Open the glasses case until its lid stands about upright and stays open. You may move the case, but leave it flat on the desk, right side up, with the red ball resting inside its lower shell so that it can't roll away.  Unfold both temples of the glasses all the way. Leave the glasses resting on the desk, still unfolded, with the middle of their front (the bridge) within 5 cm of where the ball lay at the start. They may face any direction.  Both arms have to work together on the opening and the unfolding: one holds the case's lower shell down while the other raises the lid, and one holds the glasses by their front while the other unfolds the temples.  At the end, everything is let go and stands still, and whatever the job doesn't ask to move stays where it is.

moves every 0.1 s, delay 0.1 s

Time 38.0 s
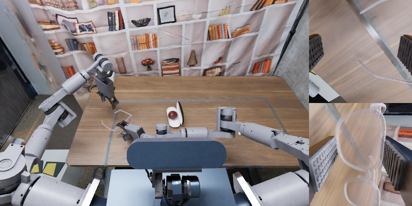C547 R449710398433547557465412531045e577662362 L433696428495600504578507437075e390639375

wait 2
R503501507 L494497497
R507502515 L487494494
R511503523 L480491492
R513504529 L476489490
R514505531 L475489489
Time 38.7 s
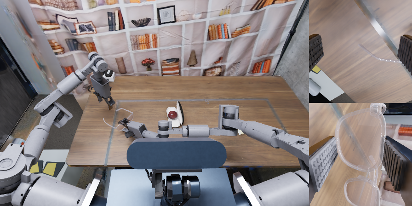C547 R452711405432547556465412531045e581660365 L426692424495600504577507437075e384639373

R514504531 L475489489
R514504530 L480491492
R514504530499501500500 L485493494
R510507521 L492496497
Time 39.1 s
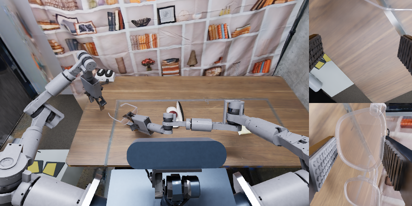C547 R457713416432547556465412531045e584657367 L418689420495600504577507437075e378639371

R505508513 L497499499
R502508505
R501506501
R500504499
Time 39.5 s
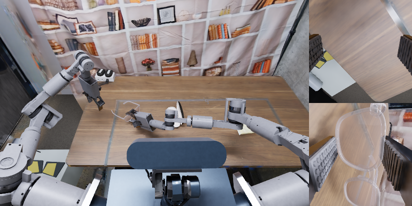C547 R459715422432547557466412532045e586656368 L417688420495600504577507437075e376639371

hold
hold
hold
hold
R499499501501500500515
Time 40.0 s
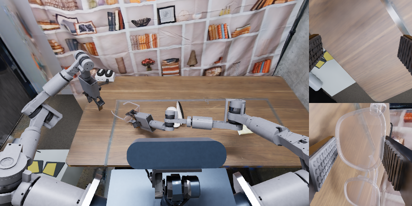C547 R459716421432547557465412532045e585657368 L417688420495600504577507437075e376639371

R498499501501500499515
R498499500500500500519
R499498500500500500511
R504498497500500500506
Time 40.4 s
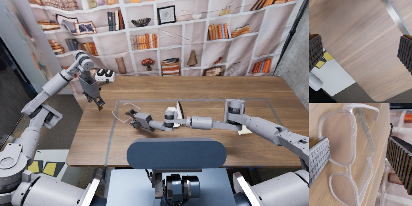C547 R458716421433547557465412531061e585657368 L417688420495600504577507437075e376639371

R508498494
R512495491
R514492489
R519480483
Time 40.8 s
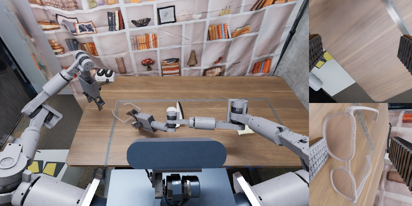C547 R461713418432547557465412531064e589657369 L417688420495600504577507437075e376639371

R525470480
R521472483
R516477488
R508487494
